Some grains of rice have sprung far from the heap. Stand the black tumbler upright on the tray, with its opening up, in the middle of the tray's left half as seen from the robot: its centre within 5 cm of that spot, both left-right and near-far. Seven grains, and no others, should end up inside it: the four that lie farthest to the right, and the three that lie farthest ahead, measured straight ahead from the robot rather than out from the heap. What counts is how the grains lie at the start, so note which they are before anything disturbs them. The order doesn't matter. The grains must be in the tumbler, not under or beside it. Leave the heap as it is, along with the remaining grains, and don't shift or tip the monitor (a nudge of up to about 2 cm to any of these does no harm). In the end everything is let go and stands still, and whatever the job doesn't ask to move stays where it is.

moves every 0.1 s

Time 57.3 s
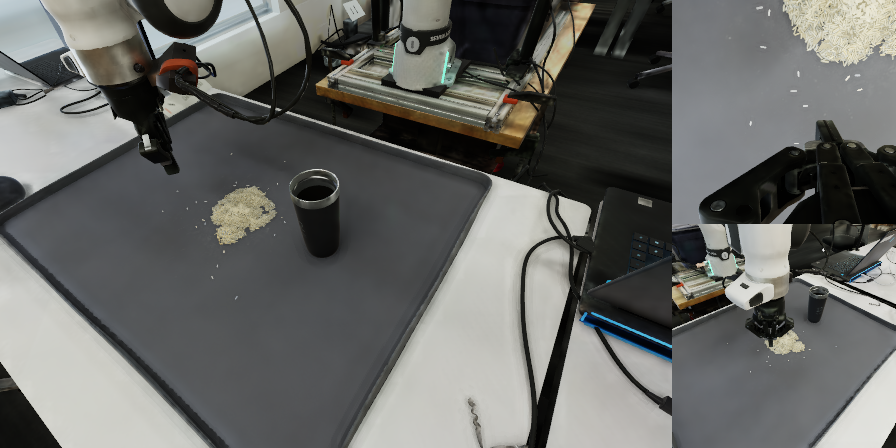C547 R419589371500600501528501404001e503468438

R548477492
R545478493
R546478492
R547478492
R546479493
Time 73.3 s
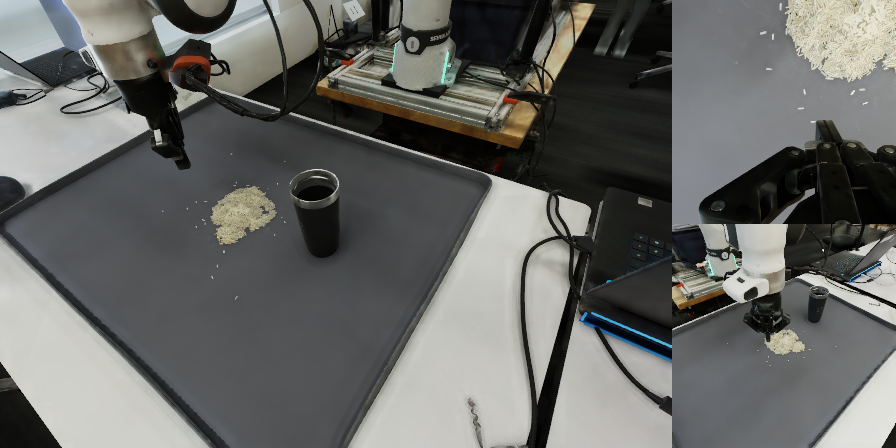C547 R424589375500600501523501403001e505465440

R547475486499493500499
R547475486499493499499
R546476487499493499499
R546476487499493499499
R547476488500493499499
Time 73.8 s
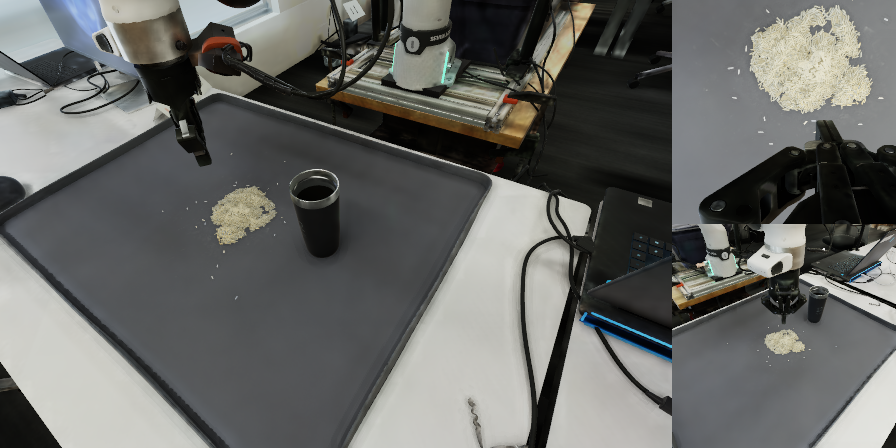C547 R438582366499600500531500405001e513459442

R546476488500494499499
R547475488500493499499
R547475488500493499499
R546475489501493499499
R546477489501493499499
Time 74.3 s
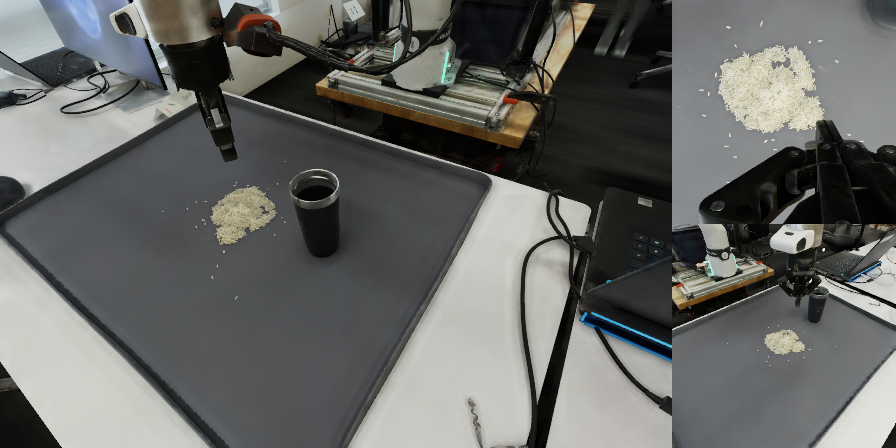C547 R452575360499600499539500408001e519455444

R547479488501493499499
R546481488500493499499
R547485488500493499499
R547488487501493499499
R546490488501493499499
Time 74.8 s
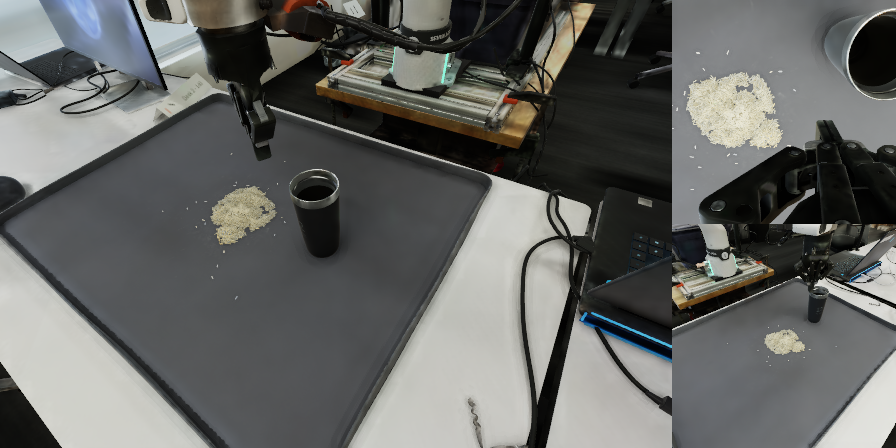C547 R469569351500600499547500412001e525452445

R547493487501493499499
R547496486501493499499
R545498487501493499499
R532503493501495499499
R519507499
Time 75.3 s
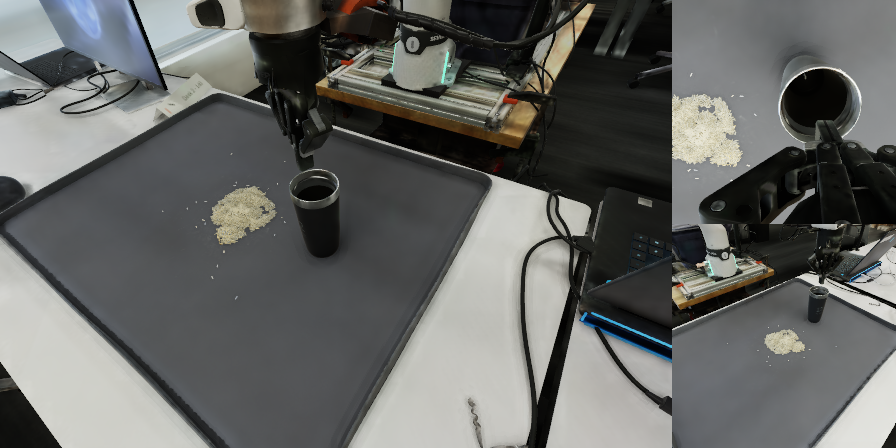C547 R484570344500600500554500416001e528452443

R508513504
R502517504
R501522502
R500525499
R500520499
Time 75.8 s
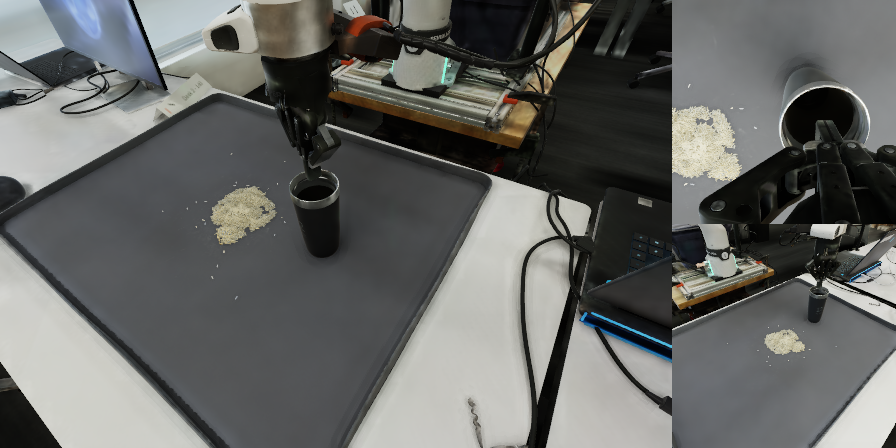C547 R485576346501600502555501416001e527453442

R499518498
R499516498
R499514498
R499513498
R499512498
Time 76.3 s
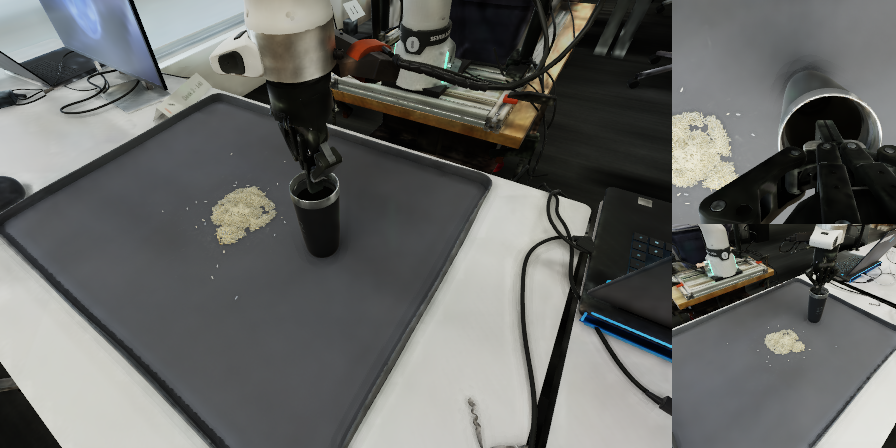C547 R485581346501600502555501416001e526455439

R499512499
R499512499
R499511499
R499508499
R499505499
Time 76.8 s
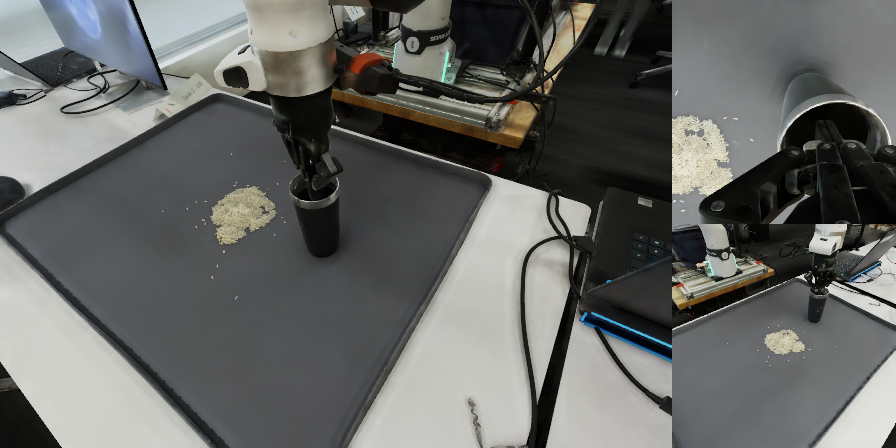C547 R485584346501600502555501416001e526456438

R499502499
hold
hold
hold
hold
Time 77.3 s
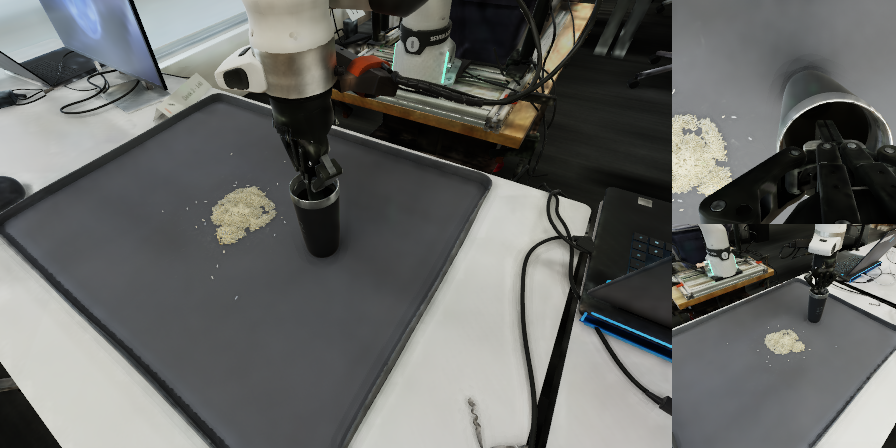C547 R485585345500600501555500416001e525456438

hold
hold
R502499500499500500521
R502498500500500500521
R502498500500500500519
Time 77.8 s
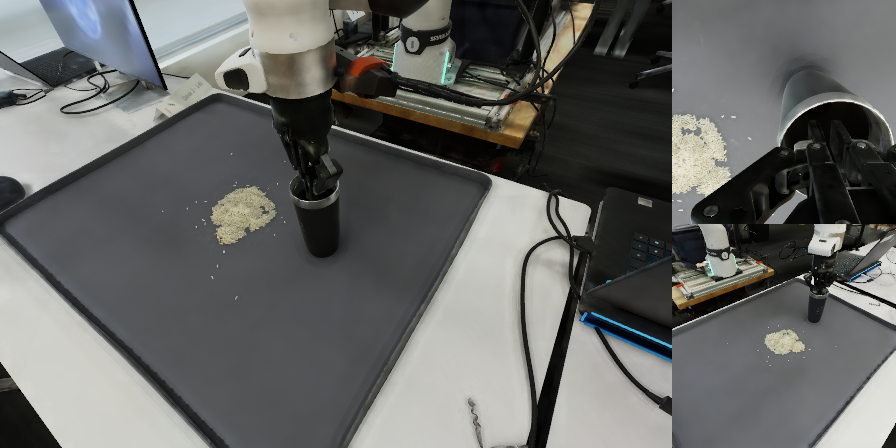C547 R485585345500600500555500416012e525456438

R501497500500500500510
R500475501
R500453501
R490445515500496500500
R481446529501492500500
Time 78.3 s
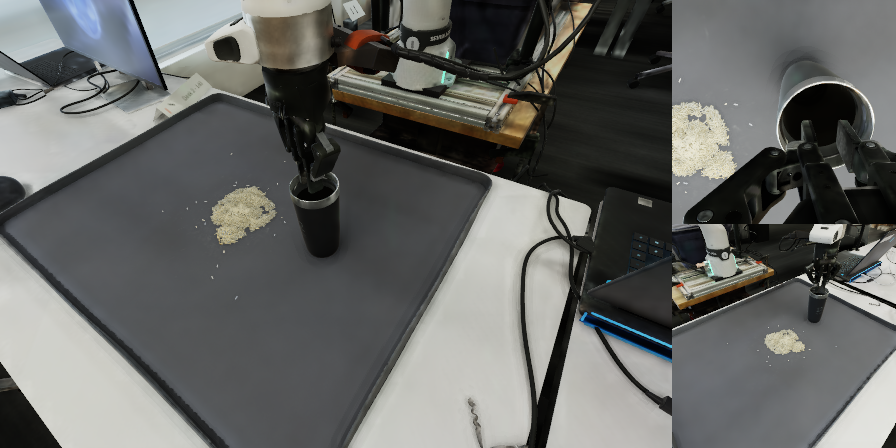C547 R484578345500600498555499416022e527453441

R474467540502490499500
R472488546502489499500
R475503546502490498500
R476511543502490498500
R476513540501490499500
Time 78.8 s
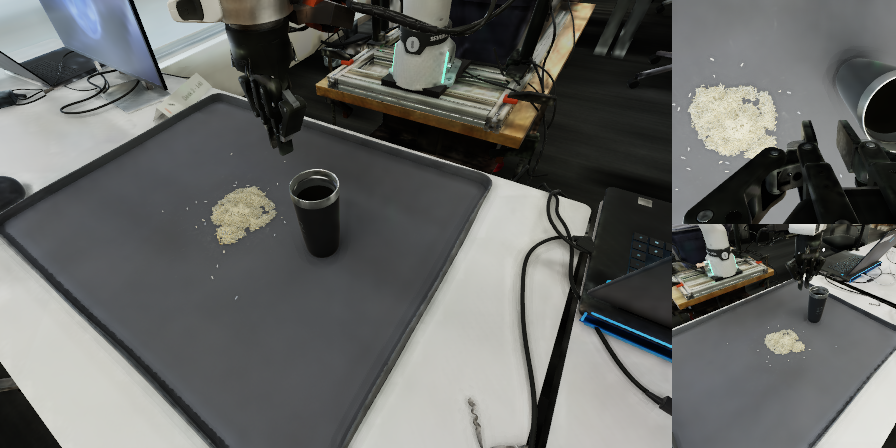C547 R473571359499600500563501422022e527448450

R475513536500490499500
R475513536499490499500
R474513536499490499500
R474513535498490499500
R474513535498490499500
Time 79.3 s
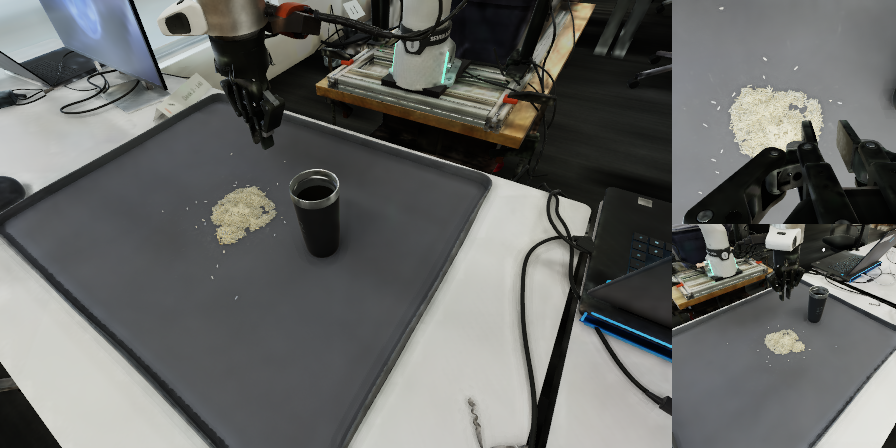C547 R461578374499600501572502430022e523448453

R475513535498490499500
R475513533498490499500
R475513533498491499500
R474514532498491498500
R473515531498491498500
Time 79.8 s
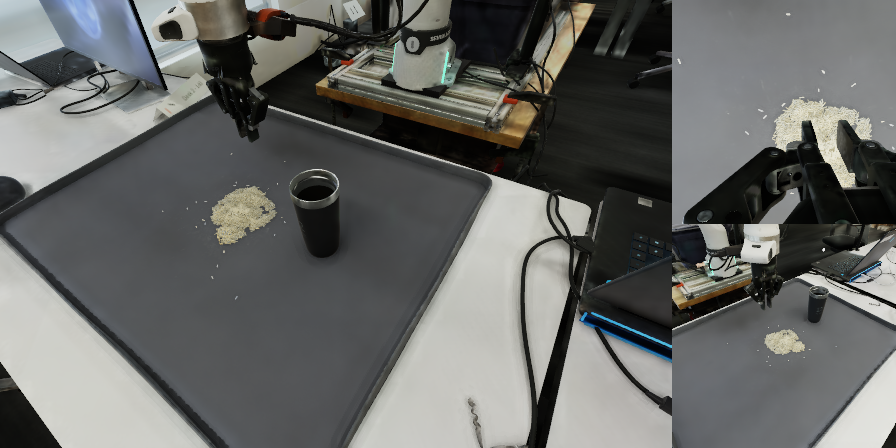C547 R451583388499600502579502439022e520448456

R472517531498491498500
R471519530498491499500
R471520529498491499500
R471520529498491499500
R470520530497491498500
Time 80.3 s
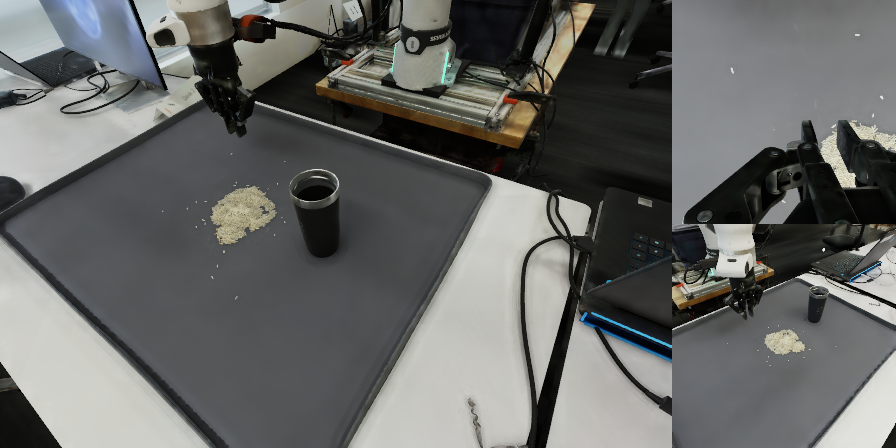C547 R441589401499600502585502447022e515450457

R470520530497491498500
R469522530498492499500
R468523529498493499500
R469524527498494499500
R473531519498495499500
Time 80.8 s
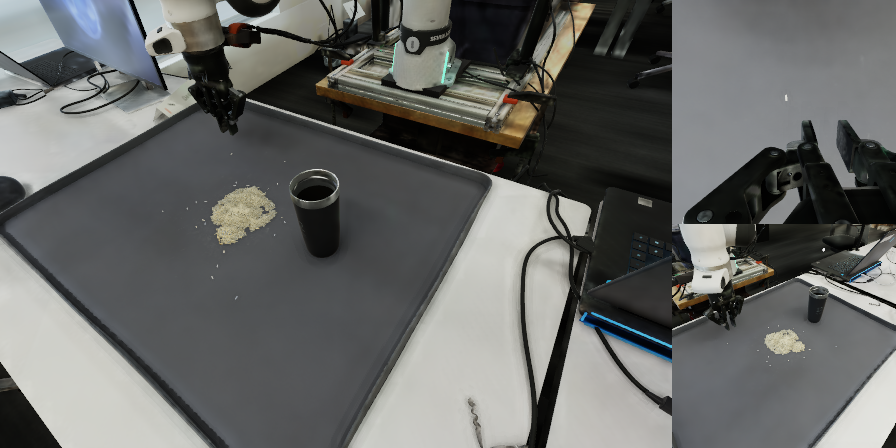C547 R432596415500600501589501455022e509453458

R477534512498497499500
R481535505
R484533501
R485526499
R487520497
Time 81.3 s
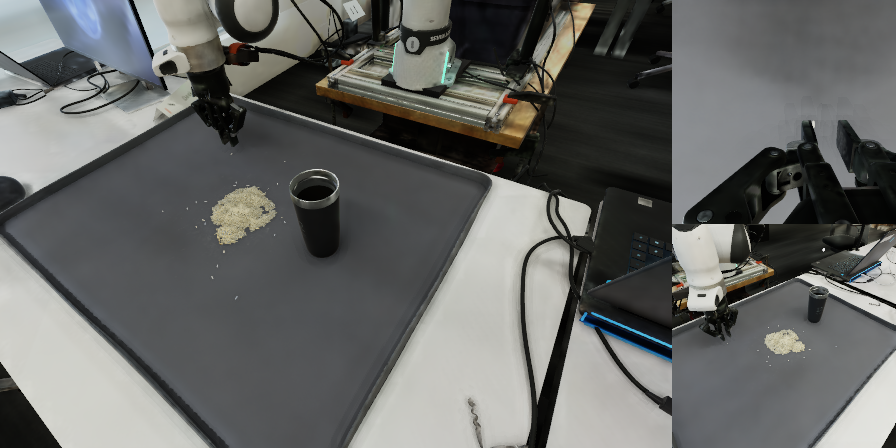C547 R429606419500600501590500456022e502458456

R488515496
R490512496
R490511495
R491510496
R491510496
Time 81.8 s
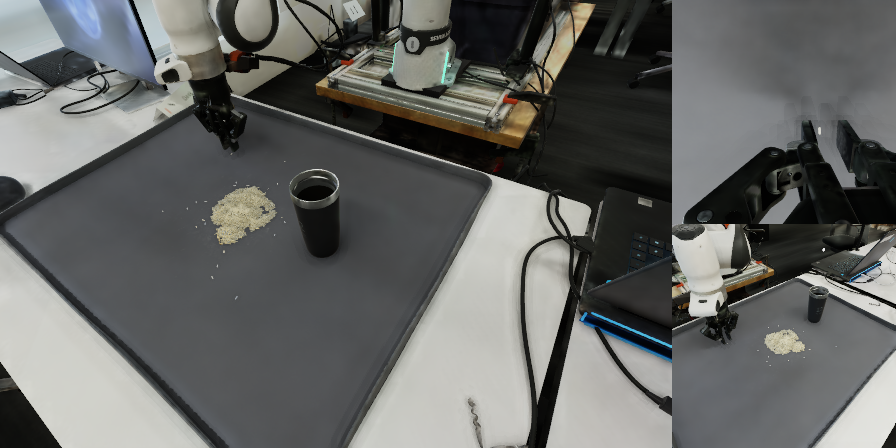C547 R428610419500600501590500456022e500460455

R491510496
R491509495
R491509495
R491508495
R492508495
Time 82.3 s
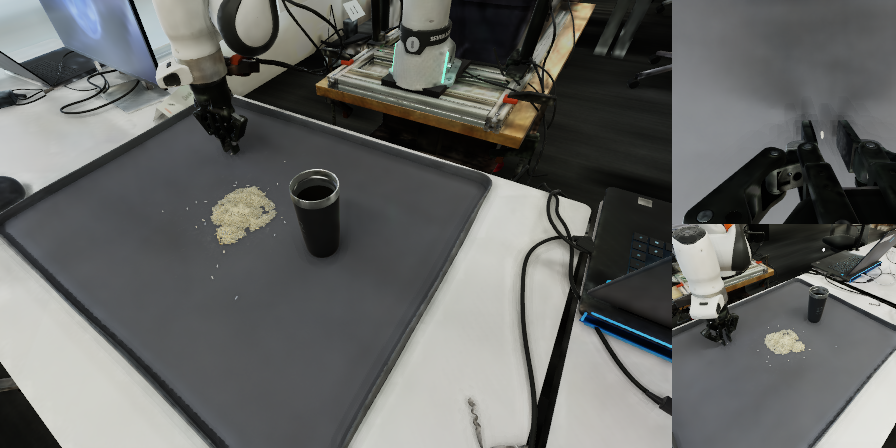C547 R428612419500600501590500456022e499461454

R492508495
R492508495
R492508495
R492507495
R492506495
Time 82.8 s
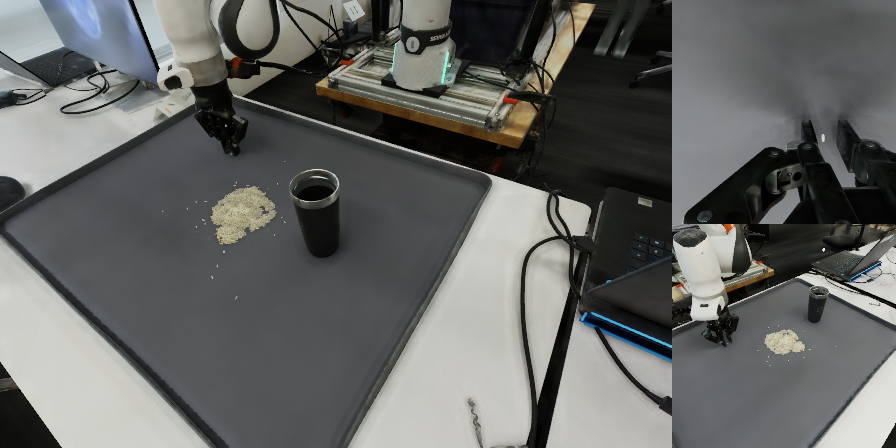C547 R428613419500600501590500456022e498462454

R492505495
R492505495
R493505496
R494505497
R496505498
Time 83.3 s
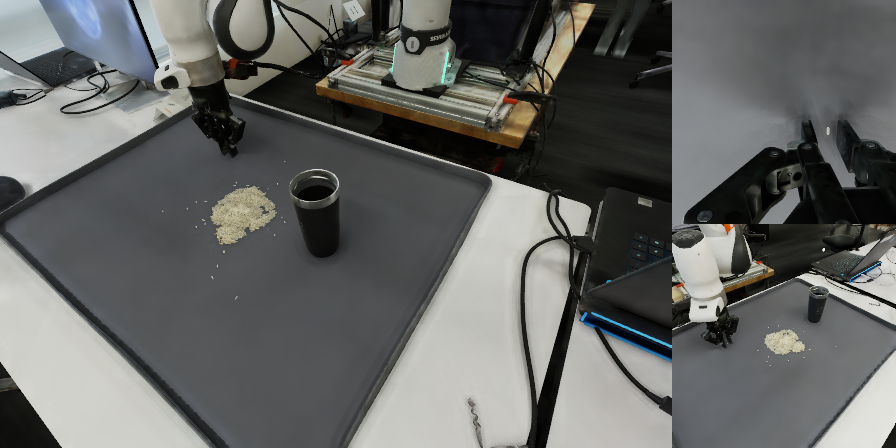C547 R427613418501600499590499457022e497462454

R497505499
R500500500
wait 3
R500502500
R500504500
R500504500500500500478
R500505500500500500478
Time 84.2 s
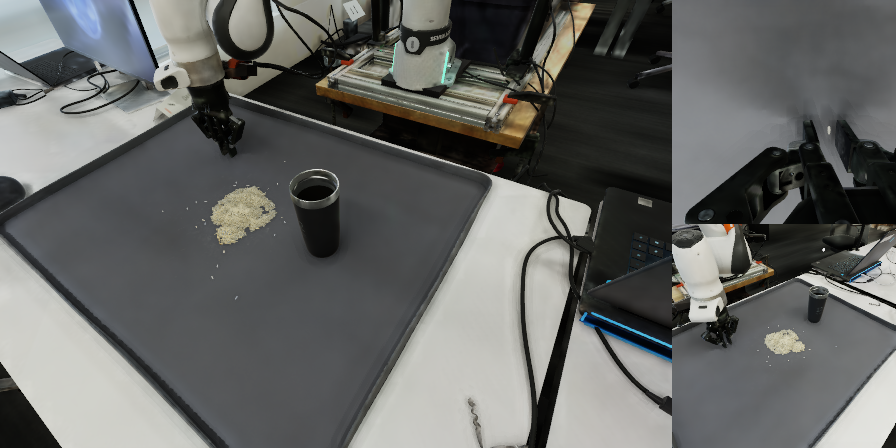C547 R426613418500600499590499457014e497462454

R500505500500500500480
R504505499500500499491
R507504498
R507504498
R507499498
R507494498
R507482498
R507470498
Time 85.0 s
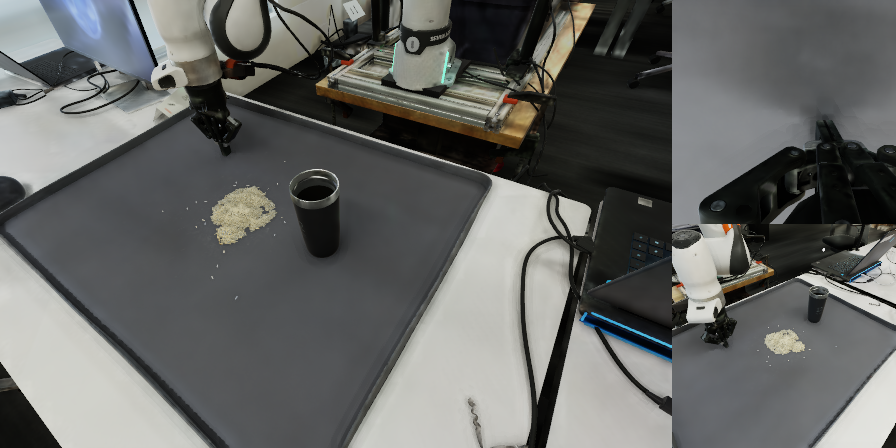C547 R424613418500600499590500457001e497462454

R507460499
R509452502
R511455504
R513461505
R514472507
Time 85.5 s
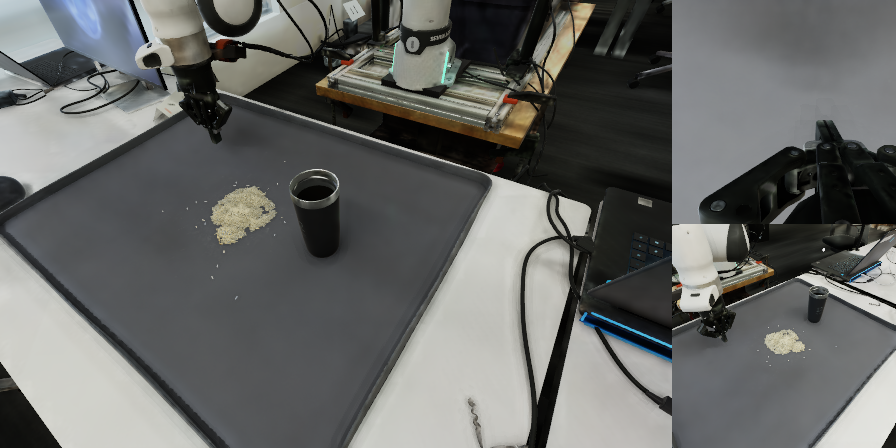C547 R423602416499600497590500457001e501458456

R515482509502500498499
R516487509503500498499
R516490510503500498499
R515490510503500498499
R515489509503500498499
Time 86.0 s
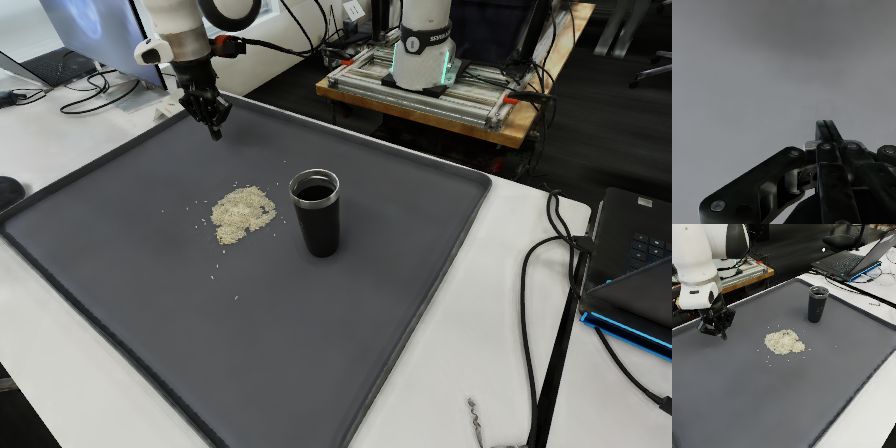C547 R424601416500600497590499457001e503457457

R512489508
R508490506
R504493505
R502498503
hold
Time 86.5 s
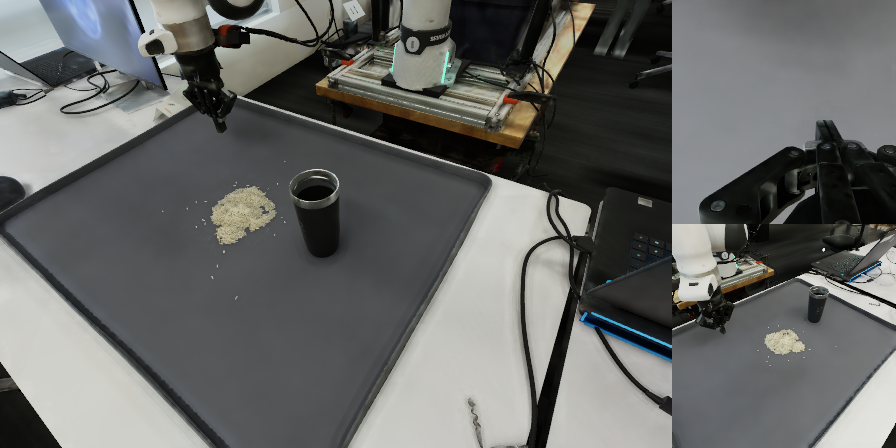C547 R427597418501600499590499457001e506454459

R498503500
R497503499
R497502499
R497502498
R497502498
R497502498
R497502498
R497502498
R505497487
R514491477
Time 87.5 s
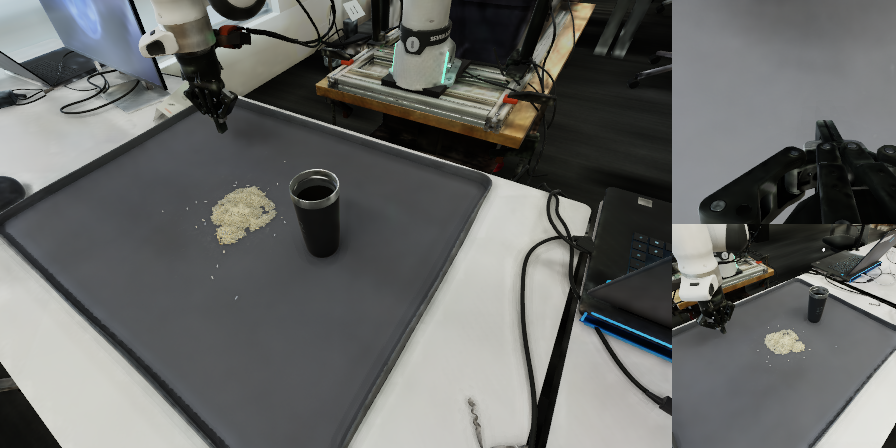C547 R428597417501600500590499457001e506454458

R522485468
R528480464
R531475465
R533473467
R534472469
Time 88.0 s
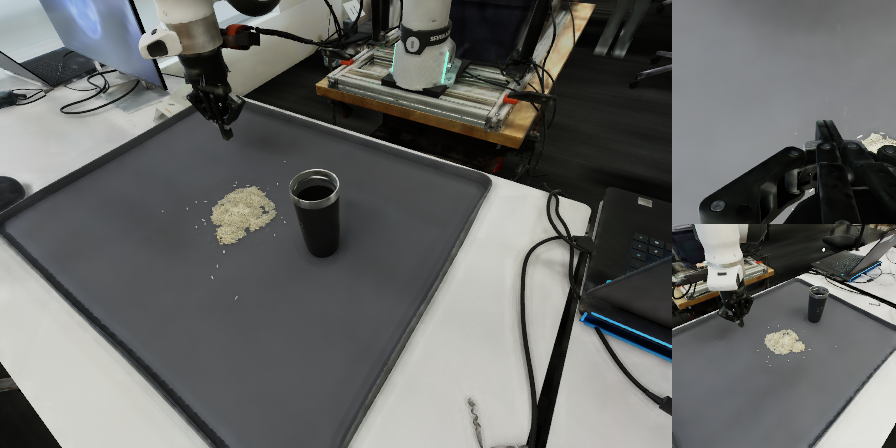C547 R436592403500600500590500457001e511452455

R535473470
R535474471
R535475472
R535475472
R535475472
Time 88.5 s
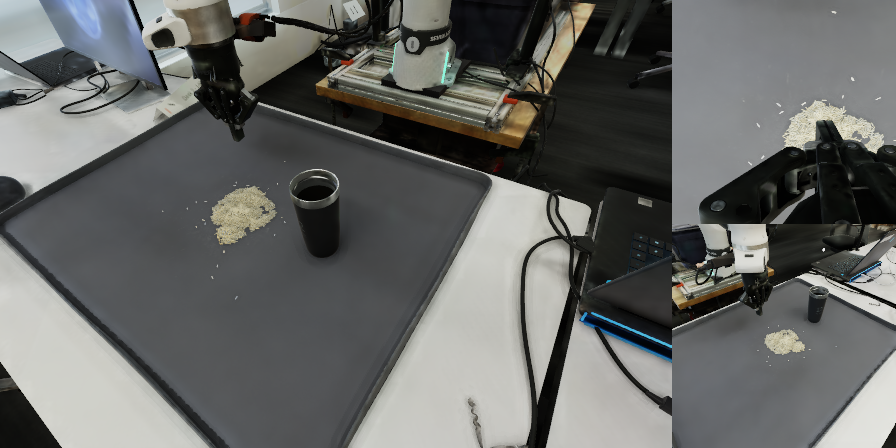C547 R447585390500600500590500457001e517450455

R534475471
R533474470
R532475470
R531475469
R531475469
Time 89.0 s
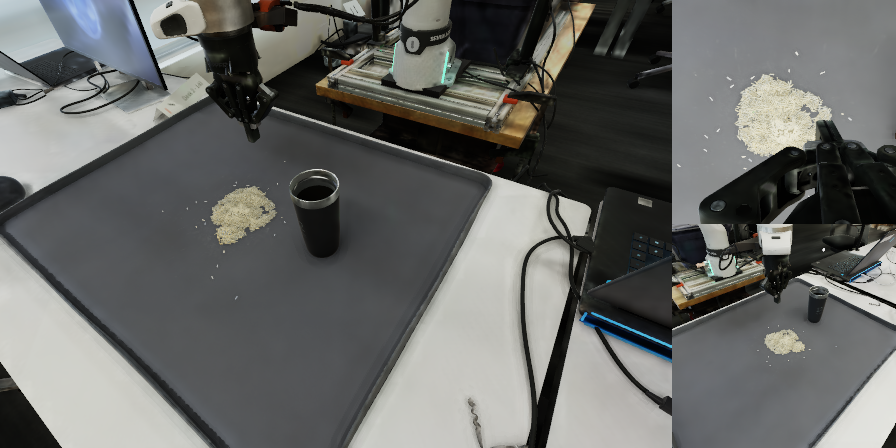C547 R458578377500600499590499457001e522448454

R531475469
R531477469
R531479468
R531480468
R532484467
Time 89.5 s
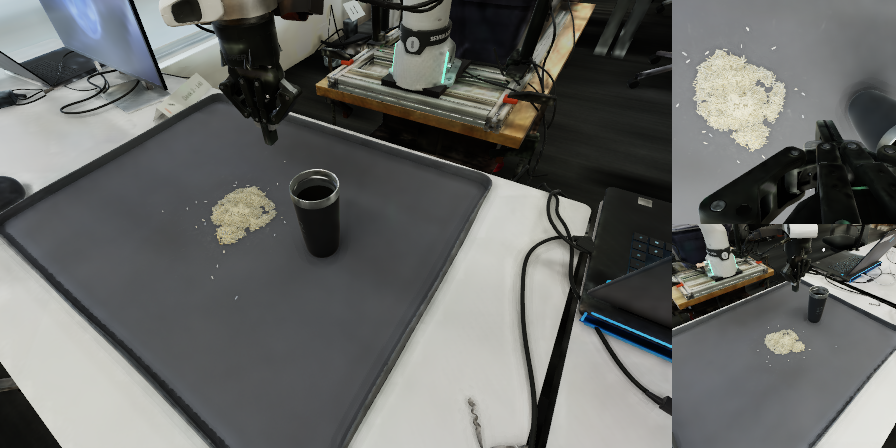C547 R469571363500600499590499457001e526448453

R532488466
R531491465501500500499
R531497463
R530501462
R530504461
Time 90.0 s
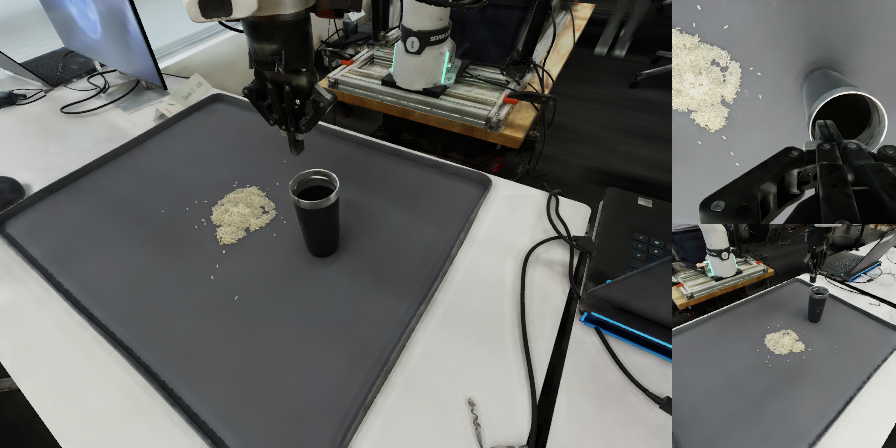C547 R481568350499600499590500457001e528449449

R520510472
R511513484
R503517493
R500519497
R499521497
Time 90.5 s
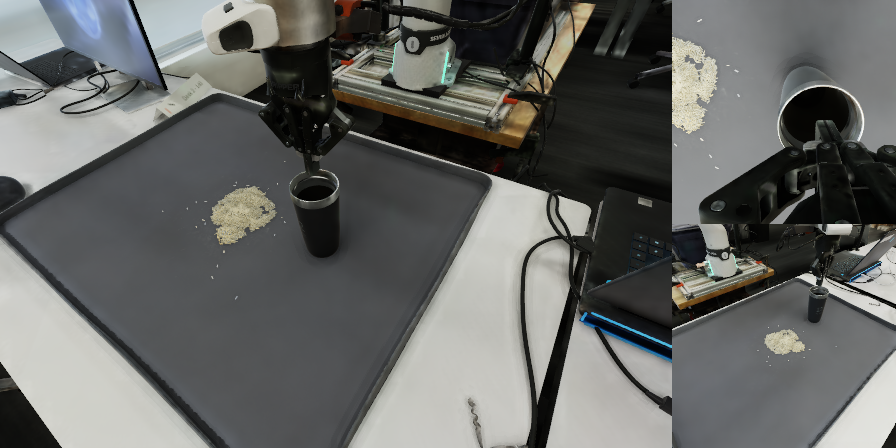C547 R485573346500600501590500456001e526452444

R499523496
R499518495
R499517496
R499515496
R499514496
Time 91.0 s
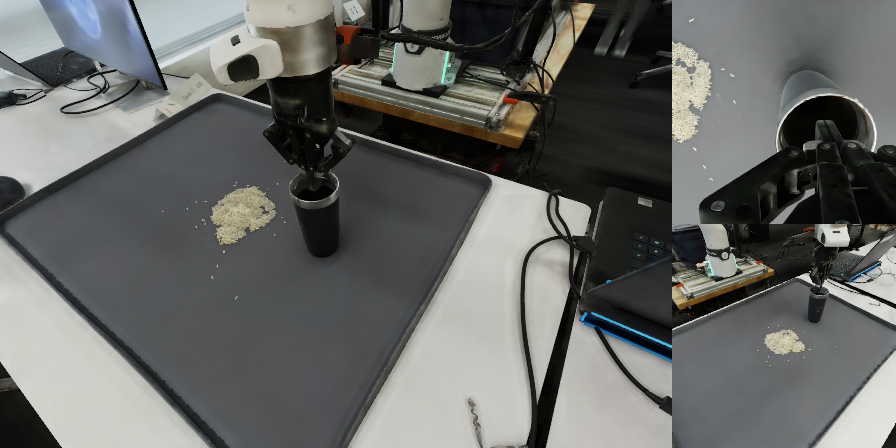C547 R485580346500600501590500457001e525454441

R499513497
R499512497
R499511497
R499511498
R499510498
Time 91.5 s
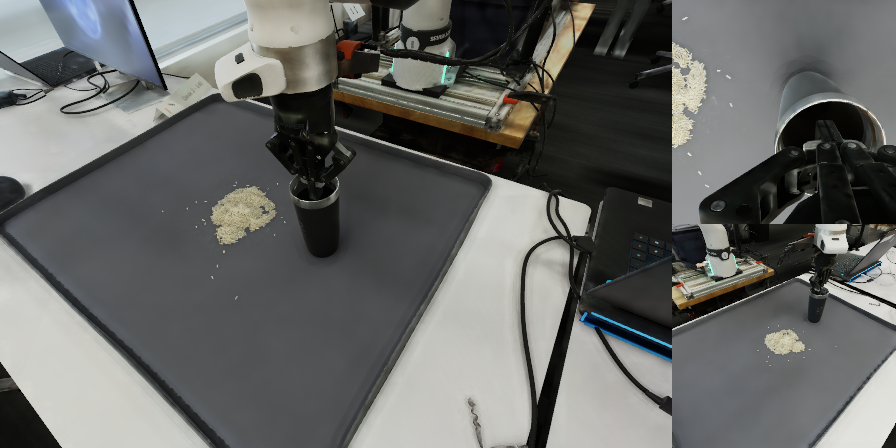C547 R485584345500600501590500457001e524456439

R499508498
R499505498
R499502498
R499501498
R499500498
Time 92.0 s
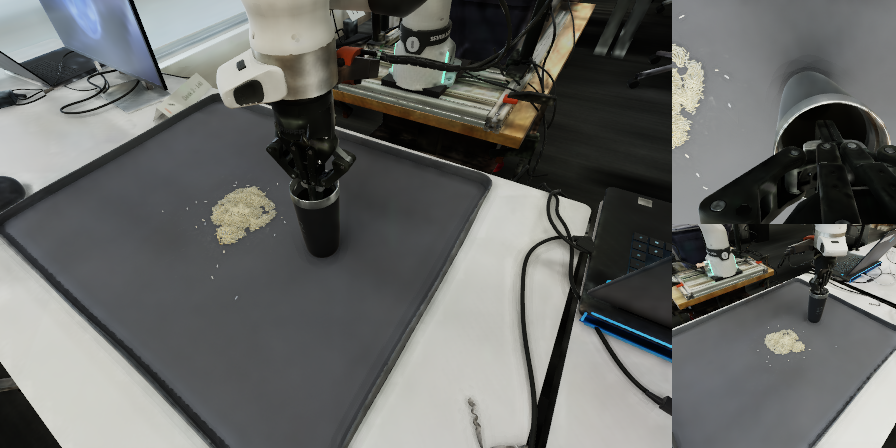C547 R485585345500600501590500457001e523456439

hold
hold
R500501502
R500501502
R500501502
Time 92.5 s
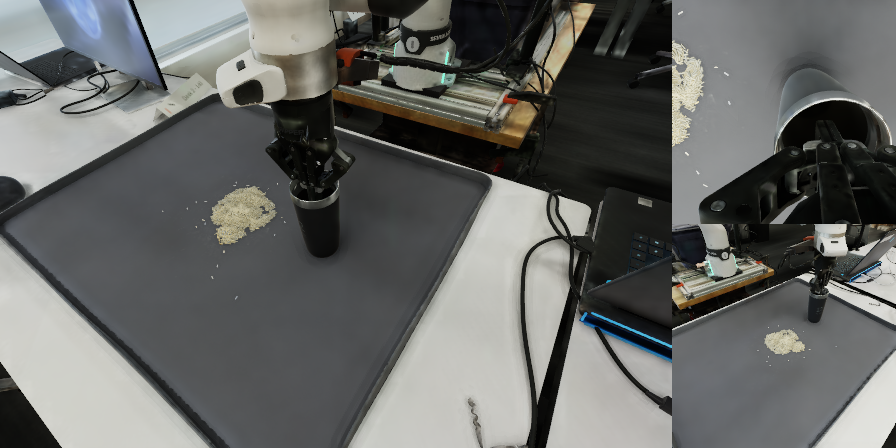C547 R485586345500600500590500457001e523456438

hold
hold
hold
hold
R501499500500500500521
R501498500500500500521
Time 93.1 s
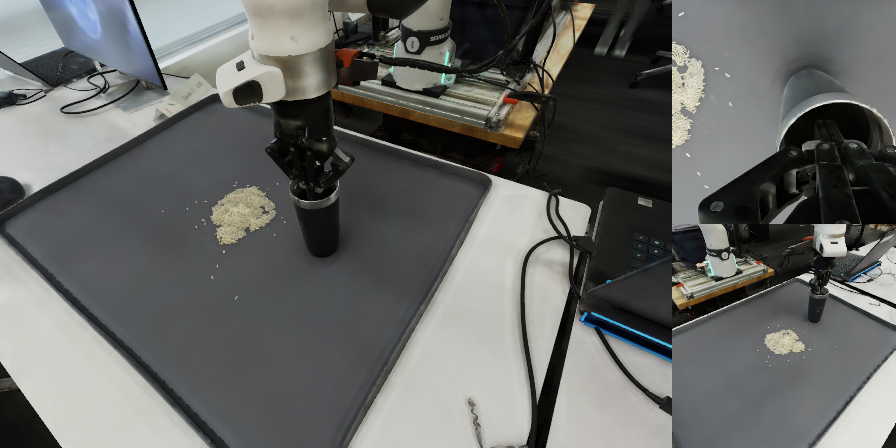C547 R485586345500600500590500456007e523456439

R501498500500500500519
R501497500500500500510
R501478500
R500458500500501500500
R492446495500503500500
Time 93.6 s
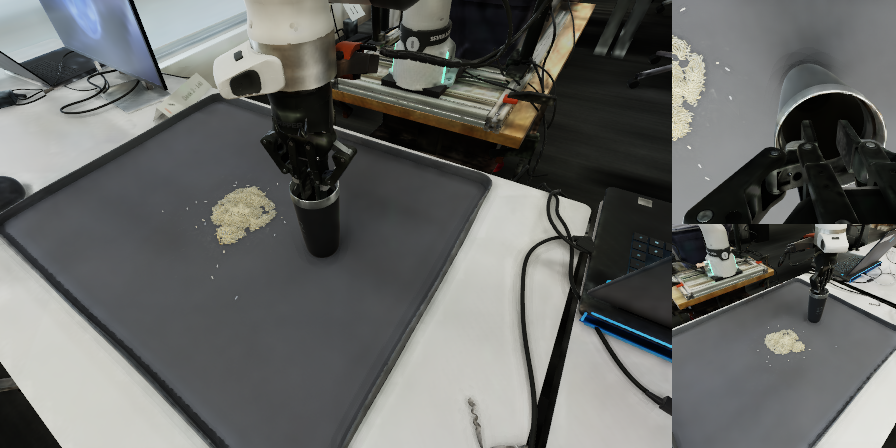C547 R485583344499600499590500456022e523455440

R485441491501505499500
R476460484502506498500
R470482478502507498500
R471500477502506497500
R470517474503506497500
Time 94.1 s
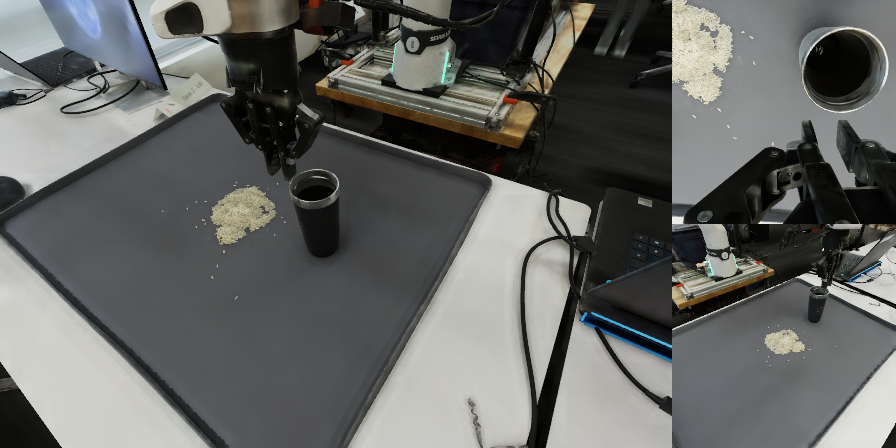C547 R475568339498600498588501452022e523455441

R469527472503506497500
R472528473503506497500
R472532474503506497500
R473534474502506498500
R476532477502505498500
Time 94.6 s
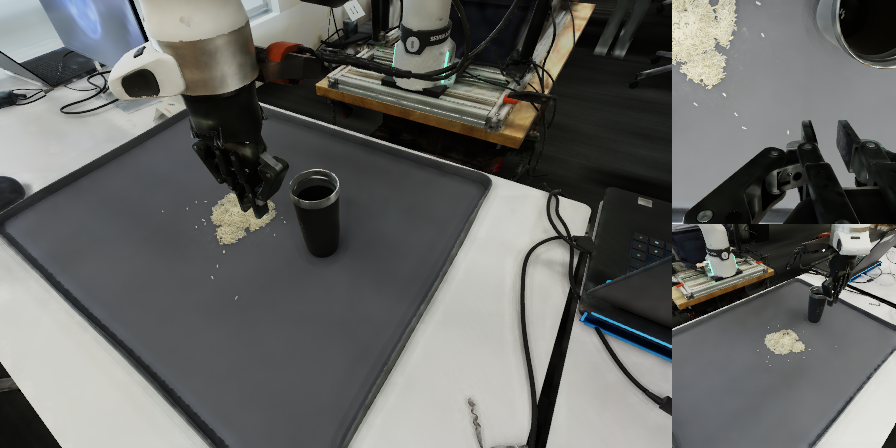C547 R465579332499600498585500447022e515465432

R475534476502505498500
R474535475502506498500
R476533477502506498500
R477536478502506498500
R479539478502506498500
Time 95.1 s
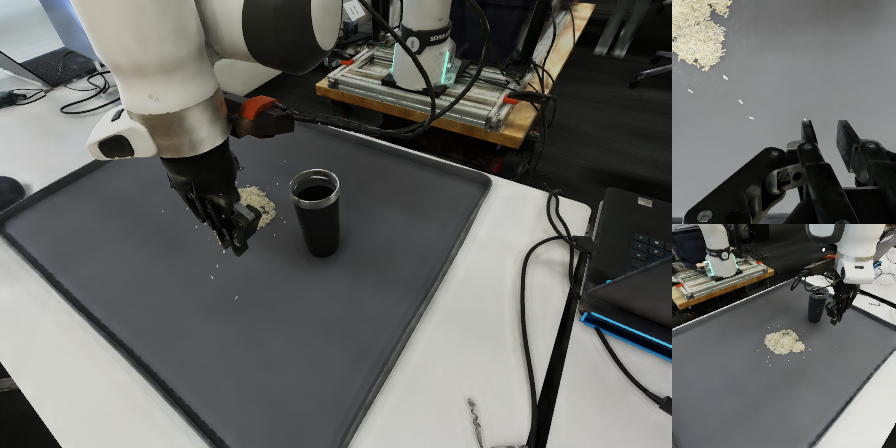C547 R456591325499600498582500442022e509478424

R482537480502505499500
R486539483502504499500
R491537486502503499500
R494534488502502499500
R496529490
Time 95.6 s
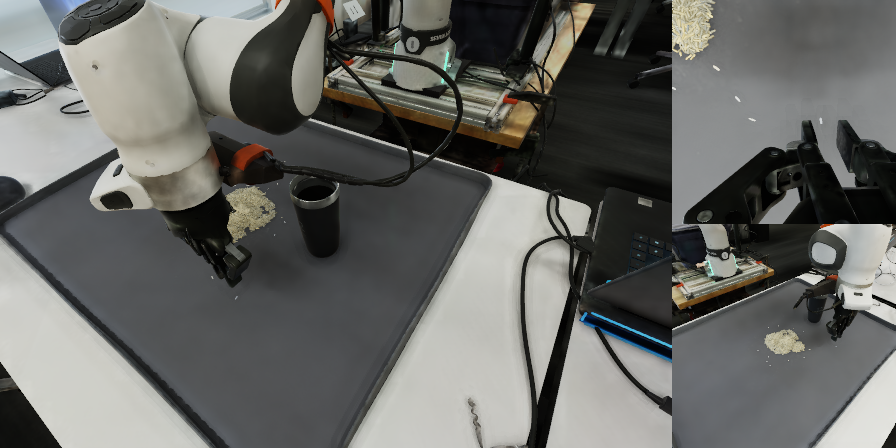C547 R451604322500600499580499440022e506490420

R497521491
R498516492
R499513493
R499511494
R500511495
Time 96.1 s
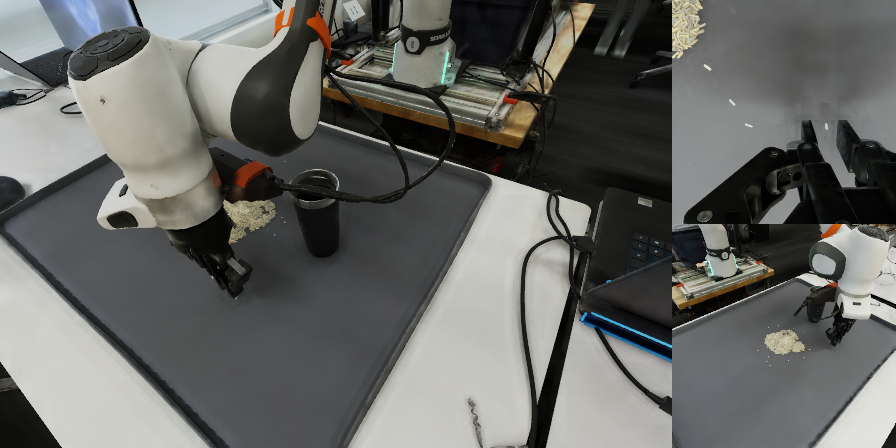C547 R450609321500600499580499440022e505495418

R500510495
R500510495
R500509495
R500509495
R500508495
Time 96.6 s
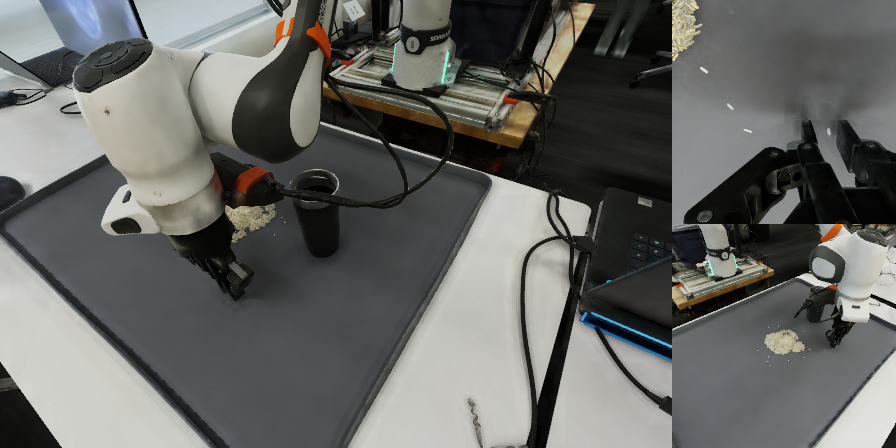C547 R451611321501600500580499440022e504496418

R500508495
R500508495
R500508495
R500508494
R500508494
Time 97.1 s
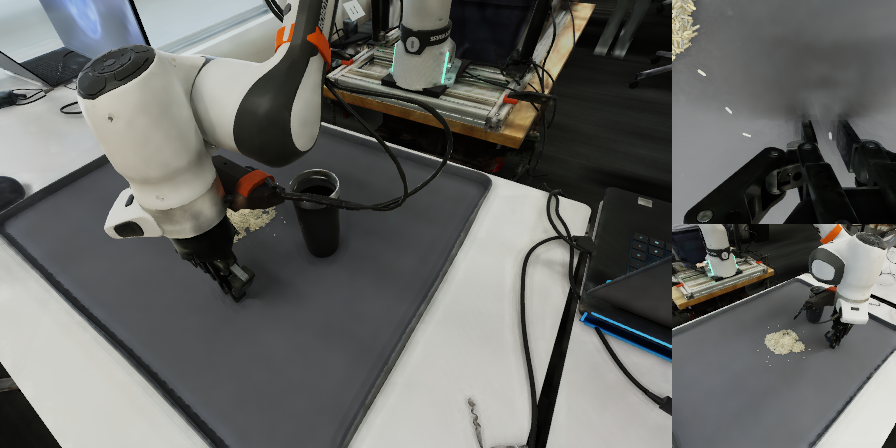C547 R451612321501600500580499440022e504497417

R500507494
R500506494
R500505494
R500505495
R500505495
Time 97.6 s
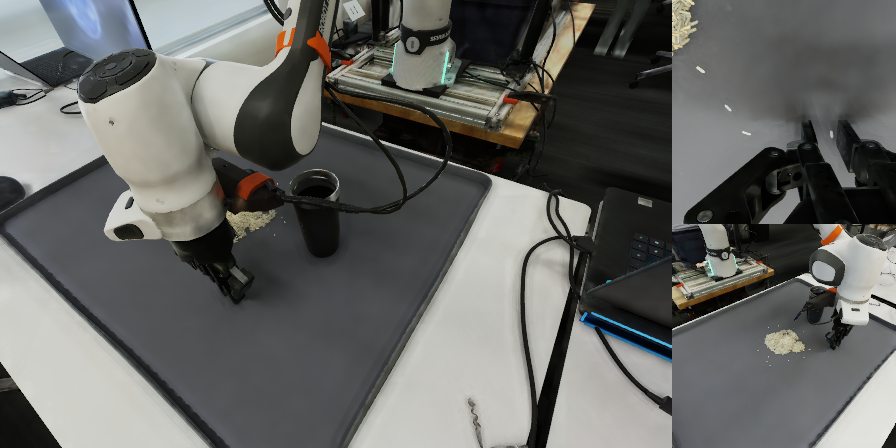C547 R450613321500600500580500440022e504498417

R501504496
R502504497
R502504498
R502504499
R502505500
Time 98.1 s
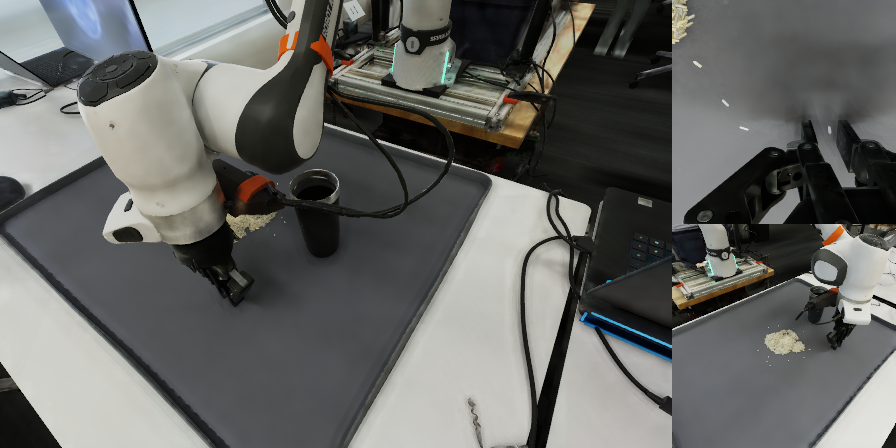C547 R450613320499600500580501439022e505499416

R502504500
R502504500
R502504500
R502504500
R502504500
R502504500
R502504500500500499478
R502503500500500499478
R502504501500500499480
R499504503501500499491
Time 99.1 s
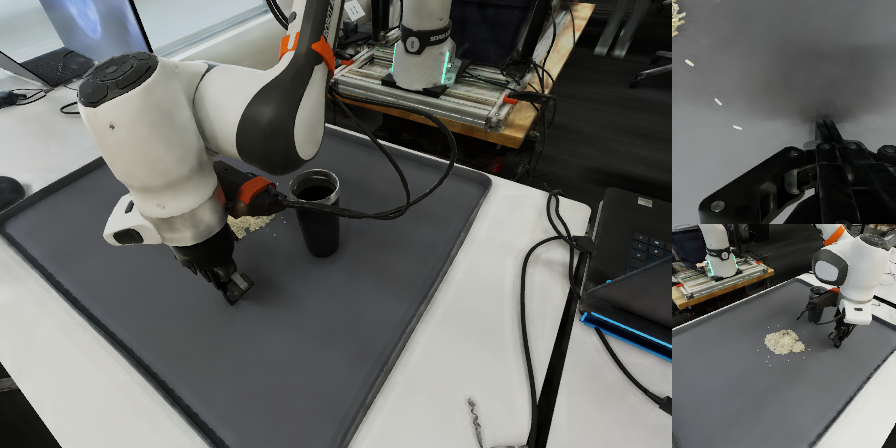C547 R451613319500600500579500439001e506499416

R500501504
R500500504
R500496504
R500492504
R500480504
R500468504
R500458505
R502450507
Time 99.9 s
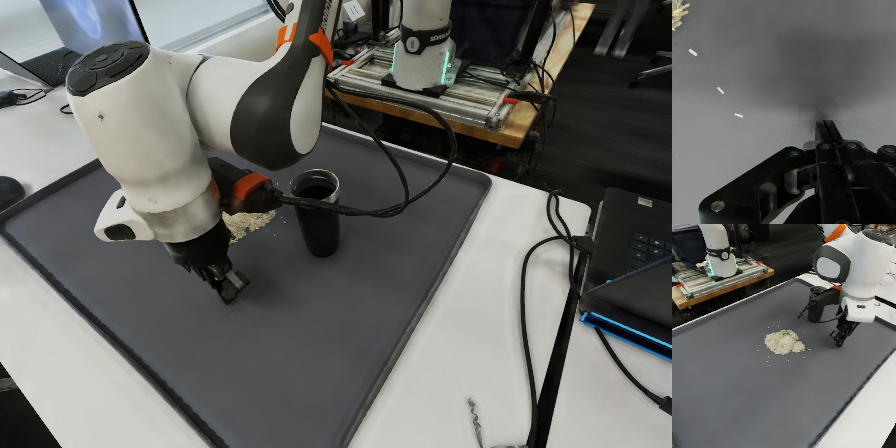C547 R450611318499600499579500439001e506499416

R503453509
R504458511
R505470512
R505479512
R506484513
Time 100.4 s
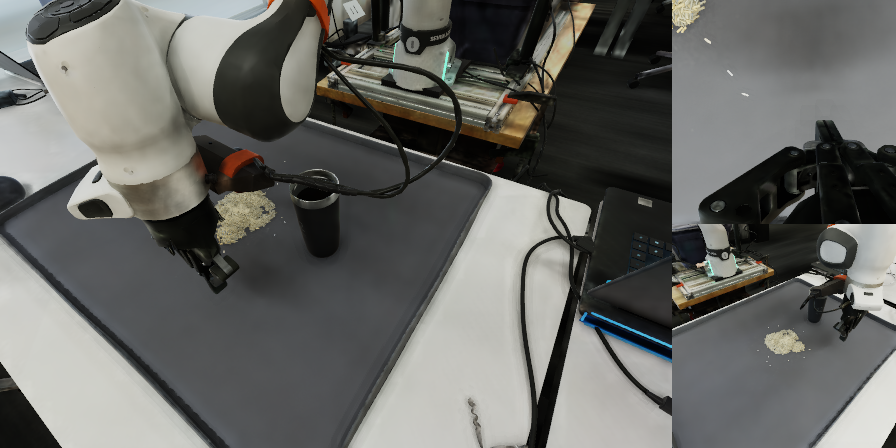C547 R449601317499600499579500439001e506494417

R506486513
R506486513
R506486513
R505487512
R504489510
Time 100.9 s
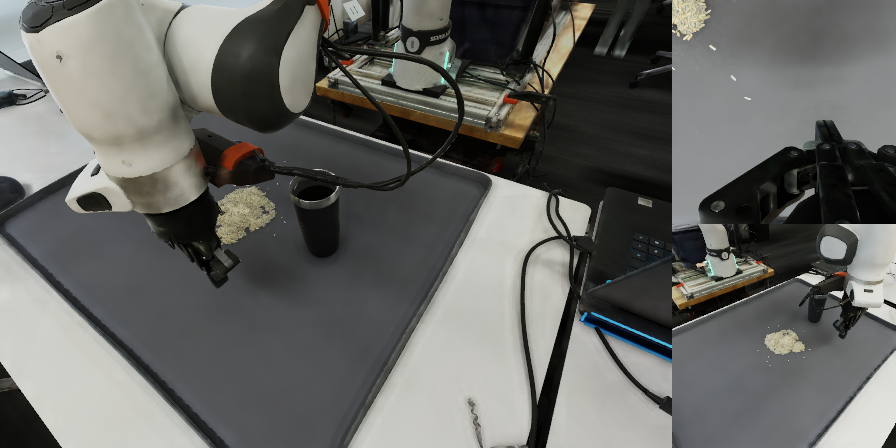C547 R450599318500600500579500439001e507492418

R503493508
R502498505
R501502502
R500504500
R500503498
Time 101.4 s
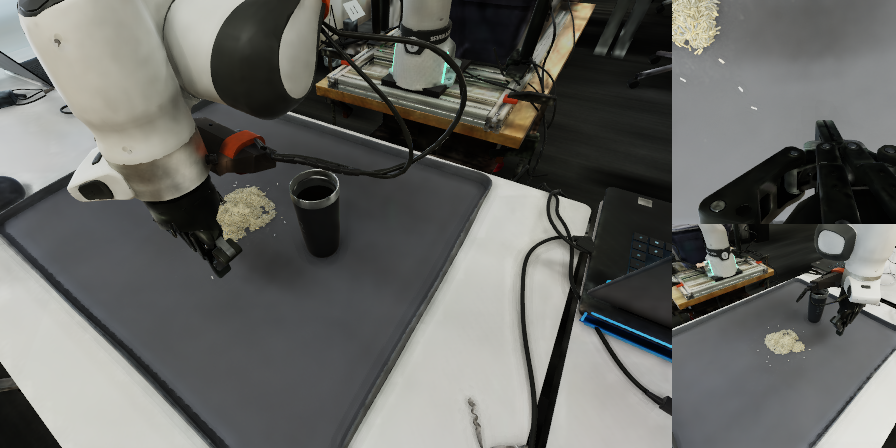C547 R451597321501600501579500439001e507489419

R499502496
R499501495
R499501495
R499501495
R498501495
